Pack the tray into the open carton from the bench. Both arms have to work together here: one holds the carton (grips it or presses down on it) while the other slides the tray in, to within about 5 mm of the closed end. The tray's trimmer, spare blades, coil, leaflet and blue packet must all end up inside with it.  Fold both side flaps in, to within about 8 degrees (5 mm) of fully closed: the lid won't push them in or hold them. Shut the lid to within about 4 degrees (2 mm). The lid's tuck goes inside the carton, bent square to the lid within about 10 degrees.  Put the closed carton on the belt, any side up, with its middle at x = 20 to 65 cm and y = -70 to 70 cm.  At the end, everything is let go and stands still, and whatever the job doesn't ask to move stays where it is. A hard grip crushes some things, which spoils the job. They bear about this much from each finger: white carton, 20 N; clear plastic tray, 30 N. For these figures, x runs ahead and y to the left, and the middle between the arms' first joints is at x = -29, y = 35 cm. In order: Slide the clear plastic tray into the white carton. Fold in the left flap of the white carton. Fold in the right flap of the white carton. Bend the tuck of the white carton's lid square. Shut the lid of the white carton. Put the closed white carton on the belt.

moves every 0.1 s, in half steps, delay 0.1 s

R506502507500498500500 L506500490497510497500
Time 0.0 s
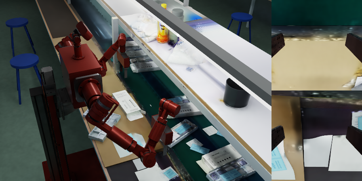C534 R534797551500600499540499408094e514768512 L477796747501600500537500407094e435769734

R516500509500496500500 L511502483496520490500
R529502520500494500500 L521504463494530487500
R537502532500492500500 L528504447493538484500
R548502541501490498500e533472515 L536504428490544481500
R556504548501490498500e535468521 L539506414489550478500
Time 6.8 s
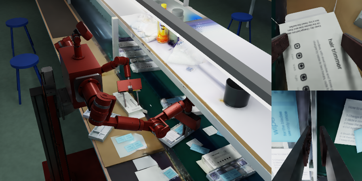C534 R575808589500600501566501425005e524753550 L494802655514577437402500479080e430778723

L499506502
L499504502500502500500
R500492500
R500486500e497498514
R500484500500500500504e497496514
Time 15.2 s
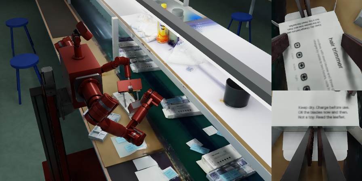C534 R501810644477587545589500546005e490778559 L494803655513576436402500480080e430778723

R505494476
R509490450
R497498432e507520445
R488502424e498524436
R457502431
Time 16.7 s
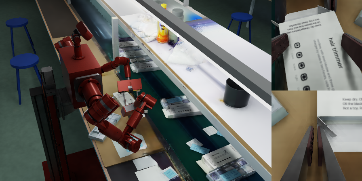C534 R493809637476586545589500546005e486782553 L494803655513576436402500480080e430778723

R524500527
R515500517
R507500505
R523498492
R542498480
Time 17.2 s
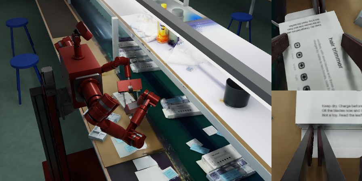C534 R496809639476586545588500547005e493779555 L494803655513576436402500480080e430778723

R584500484
R616500495
R612498515
R598498531e560448522
R561498542
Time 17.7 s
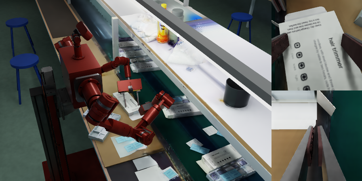C534 R523809641476586545589500546005e503772556 L494803655513576436402500480080e430778723

R533498548
R498498538
R472496526
R454500503
R441502487
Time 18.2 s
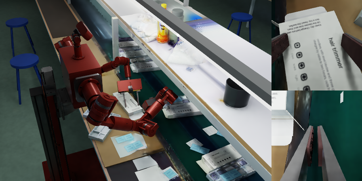C534 R521808649477586546589500546005e506767562 L494803655513576436402500480080e430778723

R442502488
R449502492
R458502496
R464502498
R479502498
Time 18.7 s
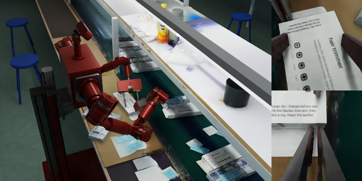C534 R509809646477586545589500545005e500773559 L494803655513576436402500480080e430778723

R493502497
R504496474490498494500e521492491
R514492450478498489500e533482494
R518492440468500483500
R514492439460502477500
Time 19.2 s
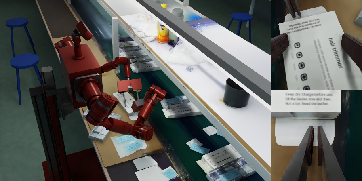C534 R509808637483594531589501546005e502770561 L494803655513576436402500480080e430778723

R509498450456500476500
R508506458456498476500
R497510480466500482500
R490512498477500488500
R491510507490500494500
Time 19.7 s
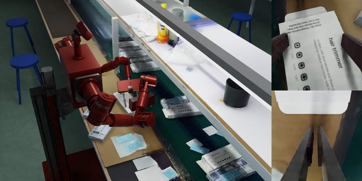C534 R509810629501600497588501547005e504763570 L494803655513576436402500480080e430778723

R493508512
R497506507
hold
hold
hold
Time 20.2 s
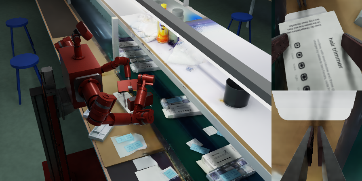C534 R508811630502600497588500547005e503762573 L494803655513576436402500480080e430778723

R499504502
R500510504
R498510506
R495508507
R497504507
R498500506
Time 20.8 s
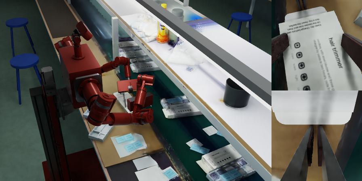C534 R508812632502600496588500547005e502762574 L494803655513576436402500480080e430778723

R499498504
R500496504
R499492504
R497490503
R499492504
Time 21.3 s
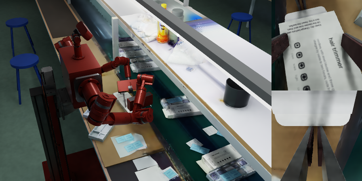C534 R508812632503600496589500546005e502762574 L494803655513576436402500480080e430778723

R498492506
R501494498
R504496491
R505504487
R507510488
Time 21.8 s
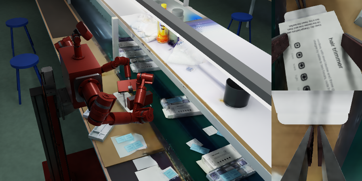C534 R508811631503600496589499546005e502761575 L494803655513576436402500480080e430778723

R500508500
R494506510
R493500512
R496494511
R496494509
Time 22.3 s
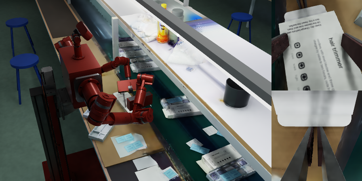C534 R507811632502600496589500546005e502761575 L494803655513576436402500480080e430778723

R496492511
R496494511
R493498512
R496498505
hold
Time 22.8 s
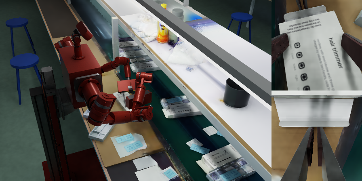C534 R506810635502600496588500547005e501760577 L494803655513576436402500480080e430778723

hold
hold
R499500502
R499500504
hold
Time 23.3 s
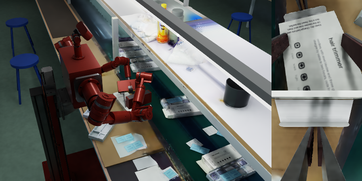C534 R506810635502600496588500547005e501760577 L494803655513576436402500480080e430778723

hold
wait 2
R507498494
R513496488
R543492505523500512500
R570488524546500525500
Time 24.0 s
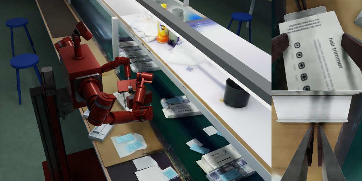C534 R510809636498600504588500547005e502761573 L494803655513576436402500480080e430778723

R564500543553502528500
R545512559555502529500
R516514545540502523500
R492512531526502515500
R484510517514500508500
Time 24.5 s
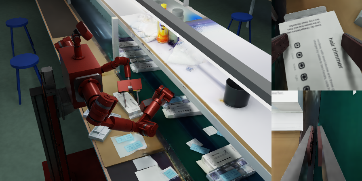C534 R519810647478587544589499546005e506768560 L494803655513576436402500480080e430778723

R484508507
R485506500
R484502496
R487502495
R489502496
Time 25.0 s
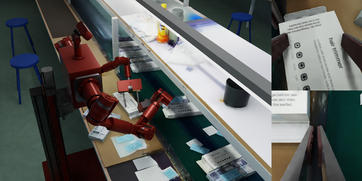C534 R516811648477586546589499546005e504770560 L494803655513576436402500480080e430778723

R494496498495500507500
R498490499492500514500
R499484502491500518500
R500480504490500520500
R502486505496500511500
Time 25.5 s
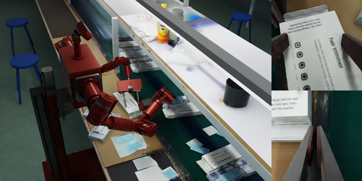C534 R516809648466585540588514545004e506766563 L495803655513576436402500480080e430778723

R507494505
R520502493492498488500
R531506482484496474500
R522508466479496466500
R511508451476498462500
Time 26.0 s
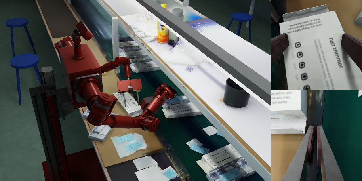C534 R520809644479593530589505546004e508763565 L495803655513576436402500480080e430778723

R481508456485498479500
R454506464493500495500
R454508481
R461508495
R479504498
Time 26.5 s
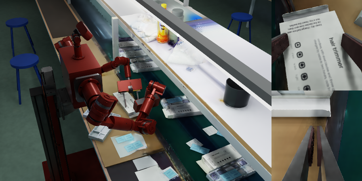C534 R512811636488597523589500545004e505768563 L495803655513576436402500480080e430778723

R496500500
hold
hold
R493500506 L497492507
R487500512 L495482513502500501500
R488494514515500506500 L484478534511496504494
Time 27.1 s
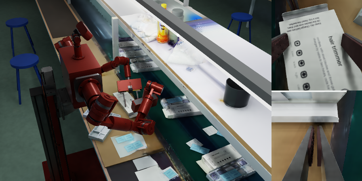C534 R509811638487596525589500546004e502771560 L493802658513578439402499479079e431776725

R492488514529500514500 L478478556520492508494
R493490512534500518500 L469482576529490509488
R494492510536500519500 L464484589534488512488
R494496510535500521500 L460488600538486513488
R494500509535502521500 L457492606542486515488
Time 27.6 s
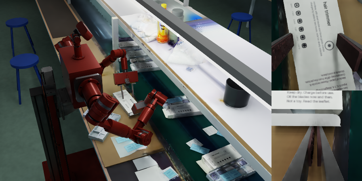C534 R507808642474582550588499547004e499776553 L485798678509592463405497469060e435767735

R494500510520502510500 L457496608542486515488
R493500512 L455496607540486514488
R495498513 L456502603537486511488e515294681
R496498509 L459508602534488507488e503350622
R497500503 L472526579527490507488
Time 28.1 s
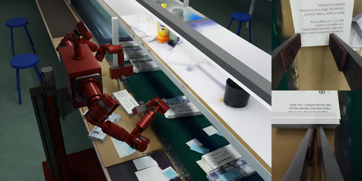C534 R506808644471576558589500546004e495780549 L473798707499600499410499457038e439746756

L487546532516494504488
L496540505507496503488
L503526488502498501488e495552465
L502512490500498500488e495538476
L500504496497498501489
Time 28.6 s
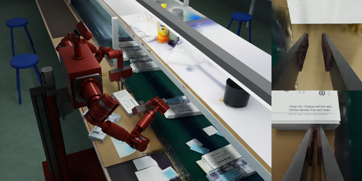C534 R506808644471576558589500546004e495780549 L472807709497600506411500455012e437751755

L501500498500500500492
hold
hold
hold
hold
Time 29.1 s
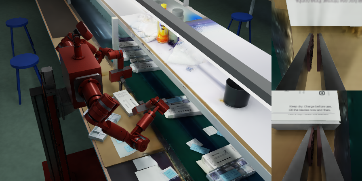C534 R506808644471576558589500546004e495780550 L473806710497600506411500454004e437753754

R502502501 L499504491
R503504499 L500506483
R499502504 L503504482e502538464
R496500509 L507504481e498546456
R498500506 L503504486
L501500496
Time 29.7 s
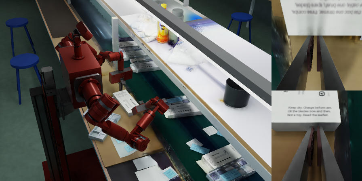C534 R505808645471576558589500546004e495779550 L473808707496600508411500454004e438758748

R499494502 L501494498
R499490502 L501488498
R500484500 L501484498e500522474
R500478500 L501480498e499530465
R500488500 L499490497
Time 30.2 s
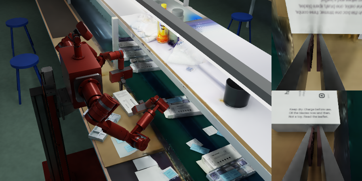C534 R505806645471577557589500546004e496779551 L473805706496600507411500454004e438760745

hold
hold
hold
R502500494 L498500506
R507500488 L495500513
R505510493 L497510507
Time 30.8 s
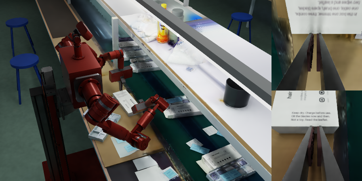C534 R506805644471576558589500546004e496779551 L473804707497600507411500454004e438762743

R501518498 L499520502e482530480
R499514504 L501516496e487534469
R497510507 L503510493
R494504510 L504506489
R492502514 L506502485
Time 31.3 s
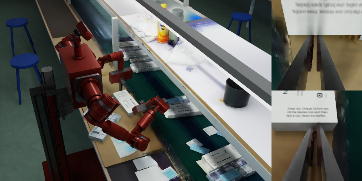C534 R506807645471576558589499545004e496779550 L473807707496600507411500454004e435766740

R496502509 L504500491e501514477
R499500504 L504500495e496514483
R499494502 L503496493
R499488504 L502490494
R499484504 L502484494
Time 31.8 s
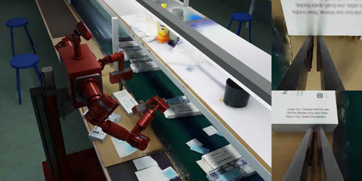C534 R506808645471577557589500545004e496779551 L473807707495599509411500454004e436767737

R499478502 L502478494
R499484502 L504486495
R499494504 L504498495e499504491
R497498503 L502500494e497506492
R497498503 L502500494
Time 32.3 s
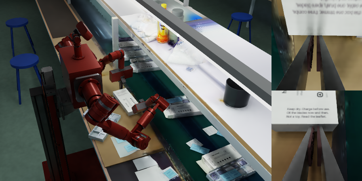C534 R506806645471577557589500545004e496778552 L473804707496600509411500454004e438766737

R499498504 L501500496
R499496504 L501500496
R499496504 L502500494
L502500494
R499496508502504501500 L510498506498504499500
R501496513502506501500 L518498520498508499500
R506494533502510501500 L531496541498512499500
R511492548500514500500 L543496554498514499500
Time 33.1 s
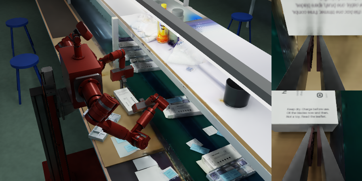C534 R507805649474577559591500541004e496777554 L477804712496600508409499459004e438763741

R517490559500516500500 L557494568498514499500
R522490567502516501500 L566494576498516499500
R528490574502518501500 L576494585501518498500
R535492579500520500500 L581494587501518498500
R538492578501518498500e521460543 L585496584498518499500
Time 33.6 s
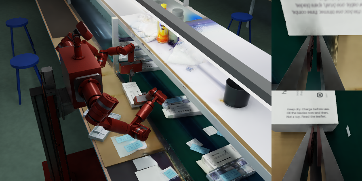C534 R514804666484577562597501524004e497771565 L495803734497600508403499475004e441751750

R539492579503516499500e525456540 L586498580498518499500
R542498571503516499500 L585500573501514498500
R543502565502516501500 L581502565501514498500
R537508554500512500500 L573510549498512499500
R533514541500510500500 L563516536498510499500
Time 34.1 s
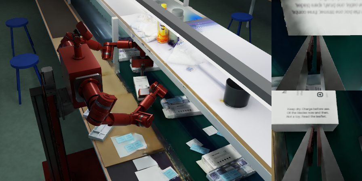C534 R525806684493577563599500510004e500762575 L516805753498600508401499490004e450737749

R521516523 L537518519
R508516512 L518518503
R502508505 L505512498
L502502494
L502500494
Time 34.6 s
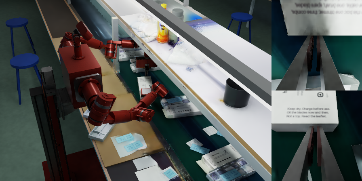C534 R528808687495577564600500508004e500758579 L521808757498600508400499492004e456732744

L502500494
L502500494
L501500496
L502500494
L502500494e500508494
R502500494 L500500504
R502500486 L500502511
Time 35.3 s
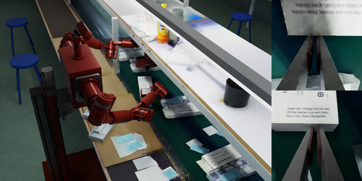C534 R528808687495577564600500508004e500760576 L522808757499600507400499492004e454734746

R489486459 L480484511
R474474436 L458466513
R456474439500500500527 L445468504500500500527
R445472450500500500527 L441472491500500500527
R453478466500500500539e499524470 L454480490499500502540
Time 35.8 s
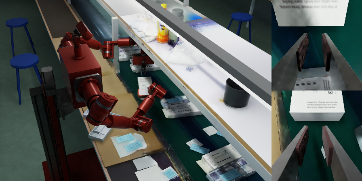C534 R518799674495575565600500508039e499768569 L511800756500600507400500493039e448737752

R465484479500500500529e507512477 L468486494501500503529
R485492490500500500513 L484494496500500500513
R497500497 L496500499
hold
hold
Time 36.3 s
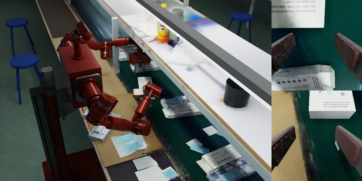C534 R514798672495575565600500508060e498771566 L508799755499600507400500493060e444740755

hold
hold
hold
hold
hold
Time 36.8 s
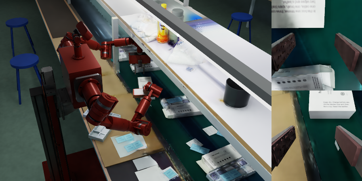C534 R514798672495575565600500508060e498771566 L508799755499600507400500493060e444740755

hold
hold
hold
hold
hold
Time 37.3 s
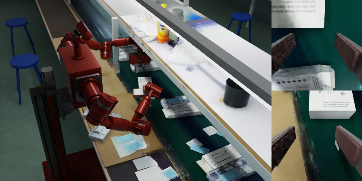C534 R514798672495575565600500508060e498771566 L508799755499600507400500493060e444740755

done
